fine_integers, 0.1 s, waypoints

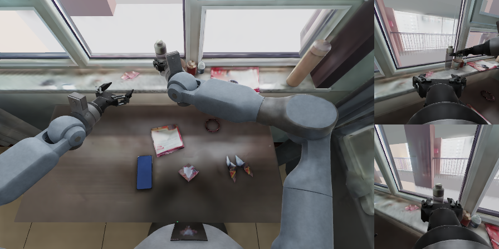R 762 108 312, 87 31 -39, 34 -94 1, 67. L 622 276 283, 87 -32 -38, -35 -94 0, 103. Camera 150 0 906, 43 1 -91, 0 -100 -1
76187,10752,31168,-24391,-4262,-16173,6718,62192,27576,28276,24207,-4314,16223,10304

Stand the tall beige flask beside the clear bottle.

74722,10495,34443,-24303,-4235,-16190,6810,62221,27638,28289,24194,-4466,16200,10320
